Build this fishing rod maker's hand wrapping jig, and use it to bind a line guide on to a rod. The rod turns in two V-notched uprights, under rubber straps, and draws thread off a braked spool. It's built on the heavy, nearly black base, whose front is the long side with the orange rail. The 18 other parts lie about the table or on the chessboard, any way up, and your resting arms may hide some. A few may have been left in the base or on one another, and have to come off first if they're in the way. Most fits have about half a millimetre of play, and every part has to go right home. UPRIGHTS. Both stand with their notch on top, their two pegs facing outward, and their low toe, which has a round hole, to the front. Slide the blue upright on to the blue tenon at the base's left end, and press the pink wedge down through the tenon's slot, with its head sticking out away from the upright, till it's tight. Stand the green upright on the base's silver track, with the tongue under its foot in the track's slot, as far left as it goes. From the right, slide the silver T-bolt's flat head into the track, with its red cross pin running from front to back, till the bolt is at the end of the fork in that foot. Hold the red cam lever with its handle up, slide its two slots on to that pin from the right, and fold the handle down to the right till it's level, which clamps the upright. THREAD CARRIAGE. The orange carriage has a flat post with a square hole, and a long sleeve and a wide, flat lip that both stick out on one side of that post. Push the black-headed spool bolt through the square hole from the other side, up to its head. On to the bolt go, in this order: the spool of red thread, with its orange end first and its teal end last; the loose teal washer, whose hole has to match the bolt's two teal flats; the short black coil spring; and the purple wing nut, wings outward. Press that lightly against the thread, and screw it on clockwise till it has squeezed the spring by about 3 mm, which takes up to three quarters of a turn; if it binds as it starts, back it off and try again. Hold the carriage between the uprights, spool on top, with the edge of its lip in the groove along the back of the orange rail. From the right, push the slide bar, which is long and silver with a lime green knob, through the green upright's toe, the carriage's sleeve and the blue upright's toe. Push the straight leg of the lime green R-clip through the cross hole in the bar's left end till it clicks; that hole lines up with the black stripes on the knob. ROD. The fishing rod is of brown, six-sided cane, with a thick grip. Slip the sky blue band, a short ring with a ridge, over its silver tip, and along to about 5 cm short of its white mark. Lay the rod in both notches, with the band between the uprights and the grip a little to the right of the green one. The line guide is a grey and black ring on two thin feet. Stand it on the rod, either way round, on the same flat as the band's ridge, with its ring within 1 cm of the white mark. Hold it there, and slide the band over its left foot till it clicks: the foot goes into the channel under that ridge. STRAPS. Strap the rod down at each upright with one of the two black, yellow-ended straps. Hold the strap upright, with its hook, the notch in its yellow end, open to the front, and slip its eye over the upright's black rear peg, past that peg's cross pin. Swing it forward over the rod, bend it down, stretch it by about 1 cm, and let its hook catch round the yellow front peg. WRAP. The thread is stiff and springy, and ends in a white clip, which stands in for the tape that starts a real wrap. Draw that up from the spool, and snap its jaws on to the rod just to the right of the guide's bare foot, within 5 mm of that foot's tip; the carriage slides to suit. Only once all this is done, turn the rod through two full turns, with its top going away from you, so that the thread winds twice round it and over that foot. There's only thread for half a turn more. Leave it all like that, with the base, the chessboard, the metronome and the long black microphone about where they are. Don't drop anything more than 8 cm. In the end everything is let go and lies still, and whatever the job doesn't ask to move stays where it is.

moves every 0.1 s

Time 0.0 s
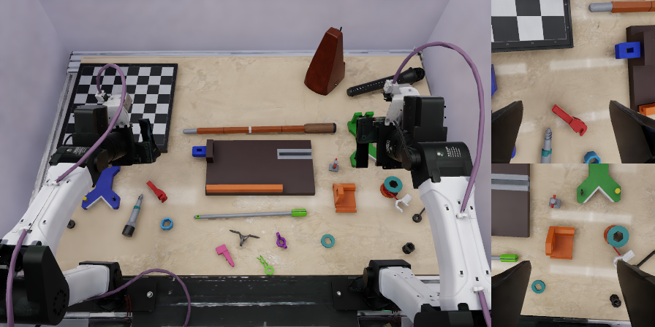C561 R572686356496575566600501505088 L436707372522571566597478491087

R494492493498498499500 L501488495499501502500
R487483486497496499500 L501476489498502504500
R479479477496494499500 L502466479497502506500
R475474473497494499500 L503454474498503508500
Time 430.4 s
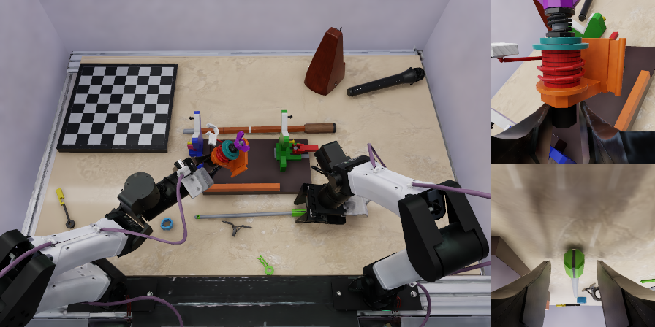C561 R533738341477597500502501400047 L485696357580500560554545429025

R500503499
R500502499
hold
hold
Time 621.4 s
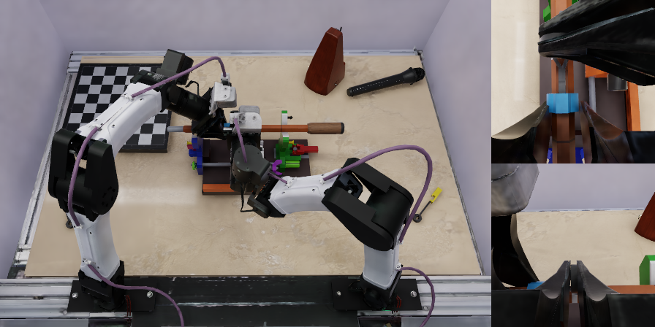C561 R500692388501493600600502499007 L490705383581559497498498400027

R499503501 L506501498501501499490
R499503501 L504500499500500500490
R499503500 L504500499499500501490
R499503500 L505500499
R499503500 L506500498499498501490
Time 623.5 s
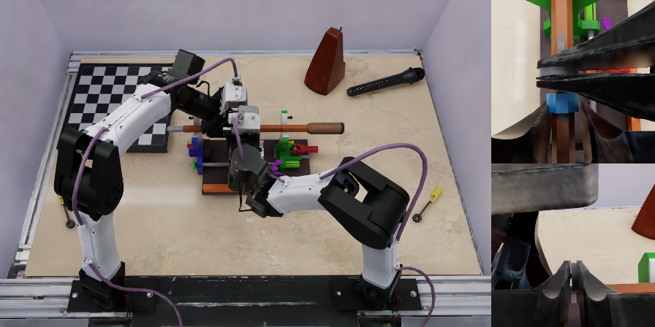C561 R500693389504494600600501496007 L495705383580560498499498400027

R497499498 L500501500500499498490
R499499499 L498501500501500500490
R500499500 L497501500
L497501500
L497500500
L497501500
L497501500
L497501500
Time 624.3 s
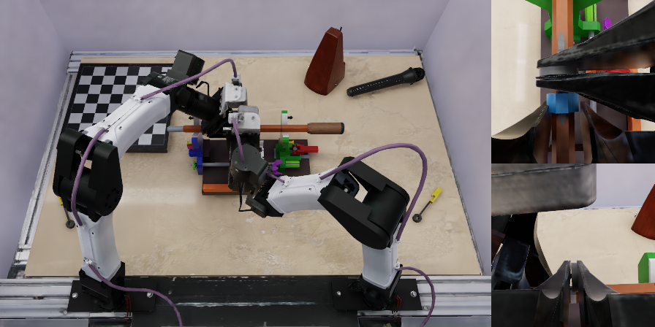C561 R500693389504494600600501496007 L495705383581559499499498400027

R499499499 L497501500
R499499498 L497500500
R500498498 L497501500
R500498498 L497501500
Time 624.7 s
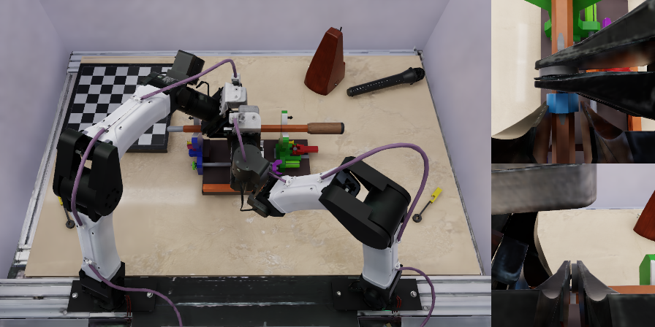C561 R500693389502494600600500498007 L495705383581559499499499400027

R500498498 L497501500
R501498499 L498501500
R501498499
R501498499
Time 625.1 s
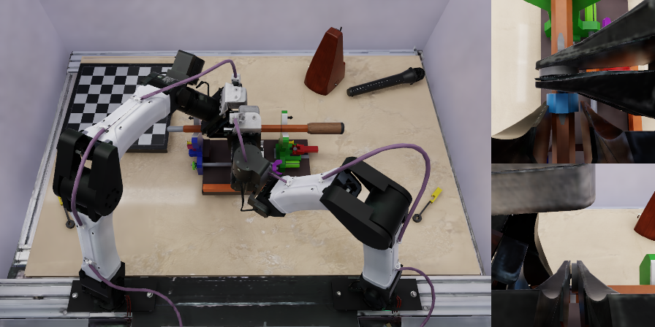C561 R500693389501494600600500499007 L495705383581559498499499400027

R500498499
R501498499
R501498499
R501498499500501500508
R501498499500501500508
R501498500500501500506
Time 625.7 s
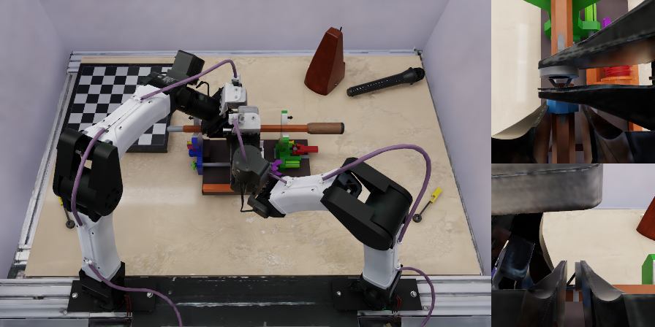C561 R499693389500494600600501500014 L495705383581559498499499400027

R504500501
R504500502
R504500502
R503500502
R503500501
R503500501
R502500501
R502500501
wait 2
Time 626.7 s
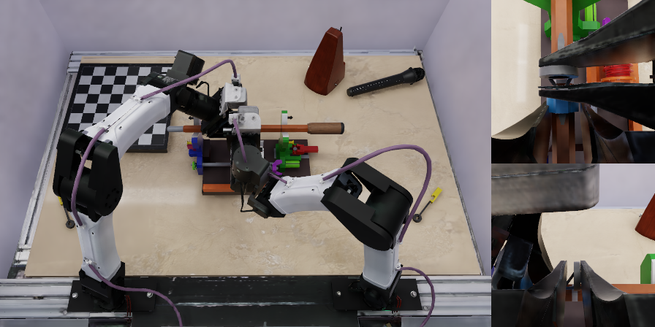C561 R500693388501494600600501499014 L495705383581559498499499400027

hold
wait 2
R500500500500499500494
R500500500500499500494
hold
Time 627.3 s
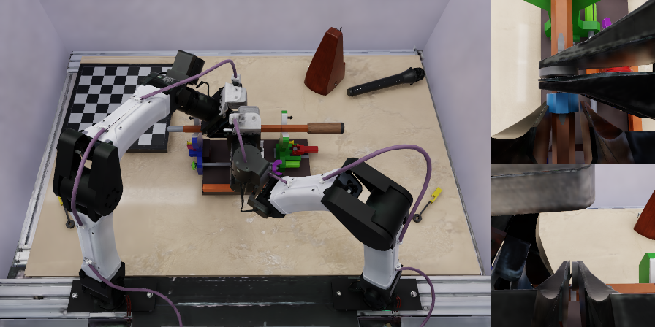C561 R500693388501494600600501499008 L495705383581559498499499400027

hold
L500500500499500500490
R500500499 L500500500498499500490
L500500500498500499490
L500500500499501499490
R501500499 L500500500499502500490
L500500500499502501490
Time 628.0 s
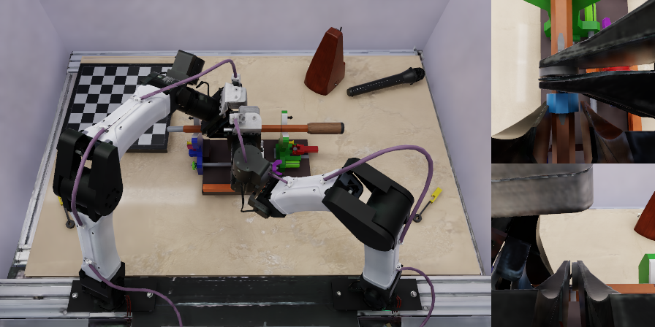C561 R500692388501494600600501499008 L495705383580559498499499400027

L499500499
R501502500 L499500499499500501490
R501502501 L499500500
R501501501 L498499500500500499490
L498499500
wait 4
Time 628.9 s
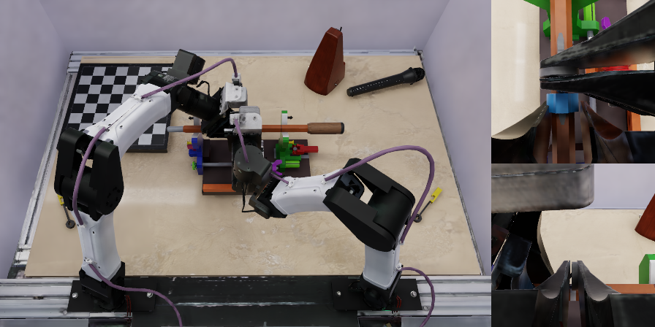C561 R500692388500494600600500500008 L495705383580560497498498400027

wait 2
R502501500 L498500500
R502501500 L498500500
R503501500 L497500500
R503500500 L497500500
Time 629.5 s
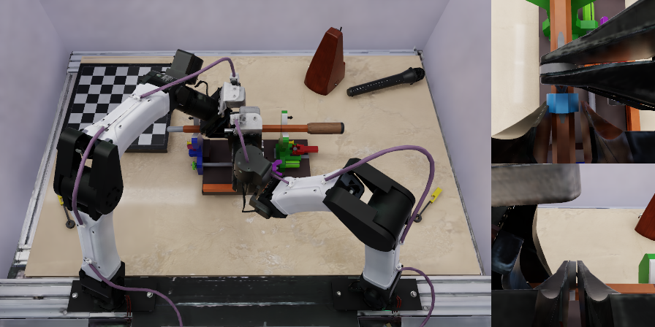C561 R500693388499494600600500501008 L494705383581558497498497400027

R504500500 L497500500
R504499500 L497500500
R504498500 L497500500
R504497500 L498500500
